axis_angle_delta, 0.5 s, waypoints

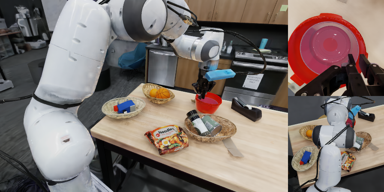R 658 -193 96, 3 -3 -100, -77 64 -4, 17. Camera -109 -322 497, 73 48 -49, 56 -83 2

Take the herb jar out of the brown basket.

position: -3.6 0.0 5.0; rotation: -0.74 0.61 0.26 7.8; gripper: 3.7
